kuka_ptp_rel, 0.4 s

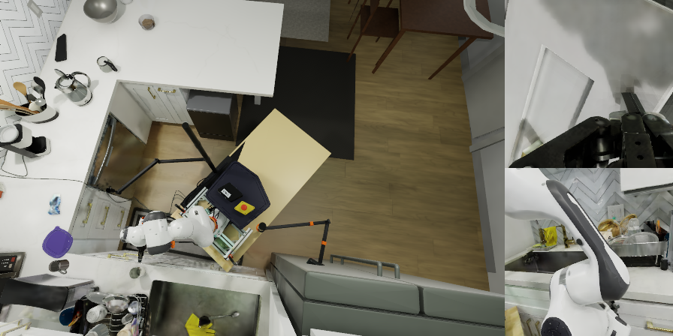R joints -26 15 -12 -144 105 127 -93, 470 -194 -74, 76 33 -55, 26 62 74, 0. Camera -145 292 1781, -21 -19 -96, -68 74 0

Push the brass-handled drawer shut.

PTP_REL {A1 -1.74, A2 -4.48, A3 -2.09, A4 -4.06, A5 -2.33, A6 -0.23, A7 -1.50}
GRIP(0.1)
